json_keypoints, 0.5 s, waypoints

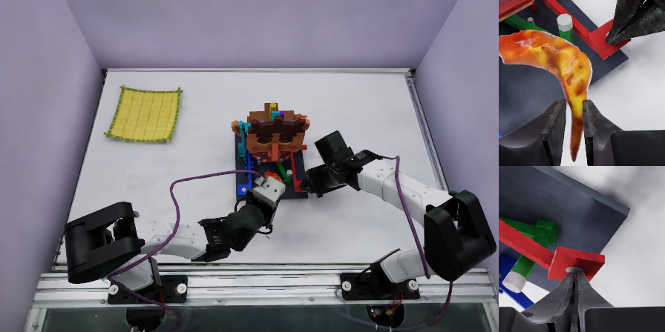R 267 -122 69, 33 17 -93, -88 -31 -37, 0. L 207 -26 118, 79 -56 -26, -58 -81 1, 14. Camera -164 54 954, 49 -2 -87, -2 -100 1
{"right": {"points": [227.1, -142.6, 180.8, 275.6, -118.7, 73.1, 258.0, -124.8, 65.7]}, "left": {"points": [112.4, 41.8, 148.4, 196.7, -39.8, 117.8, 216.6, -12.0, 117.6]}}

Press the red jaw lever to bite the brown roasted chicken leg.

{"right": {"points": [224.7, -142.1, 166.6, 275.2, -118.6, 59.9, 257.8, -124.6, 52.1]}, "left": {"points": [112.4, 41.8, 148.4, 200.8, -34.0, 117.8, 212.4, -17.8, 117.7]}}
